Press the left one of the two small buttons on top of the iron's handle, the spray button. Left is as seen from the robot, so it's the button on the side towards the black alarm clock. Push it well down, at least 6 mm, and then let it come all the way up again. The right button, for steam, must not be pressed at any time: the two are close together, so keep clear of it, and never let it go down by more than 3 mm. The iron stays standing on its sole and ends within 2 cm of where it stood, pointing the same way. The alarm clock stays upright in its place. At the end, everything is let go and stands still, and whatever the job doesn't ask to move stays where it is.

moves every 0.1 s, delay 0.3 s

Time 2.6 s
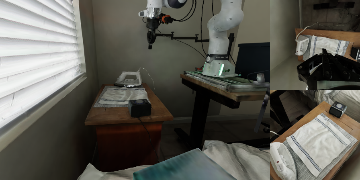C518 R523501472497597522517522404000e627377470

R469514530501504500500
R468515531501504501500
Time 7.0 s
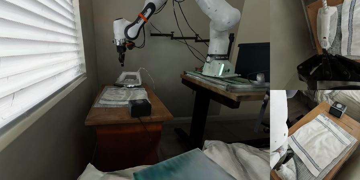C518 R473536526503597526488526404000e570411488

R501505497
R502511495
R502516494
R501514494
R499514494
R497513495
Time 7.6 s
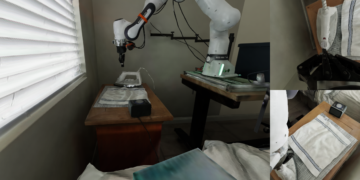C518 R474537526504597526488526404000e570411488

R496511496
R496511497
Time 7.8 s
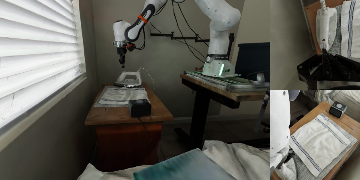C518 R475539525505597525488526404000e569412488

R495510498
R495509498501498502500
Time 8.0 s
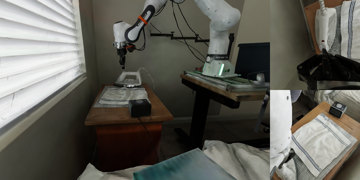C518 R475541524506597525487526404000e569413488

R495509499501498502500
R494508499501498502500
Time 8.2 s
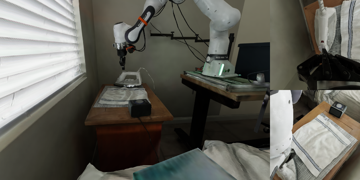C518 R475543524506597525487525404000e568414489

R494507500501498503500
R494506500501498503500
